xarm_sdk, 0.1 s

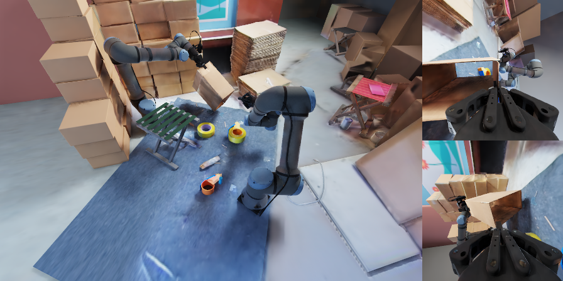R 460 -20 262, 0 98 -17, 0 -17 -98, 0. L 444 301 396, 0 -87 -49, -26 -47 84, 3. Camera -573 -646 1034, 53 46 -71, 66 -75 0
right.set_servo_cartesian([459.7, -20.0, 262.1, -100.0, 0.0, -0.2])
right.set_gripper_position(3)
left.set_servo_cartesian([443.6, 300.9, 395.8, 119.9, -13.3, -7.7])
left.set_gripper_position(30)

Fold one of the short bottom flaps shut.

right.set_servo_cartesian([460.1, -19.4, 262.5, -99.9, 0.1, 0.1])
right.set_gripper_position(0)
left.set_servo_cartesian([443.8, 301.8, 395.9, 119.9, -13.6, -7.6])
left.set_gripper_position(0)
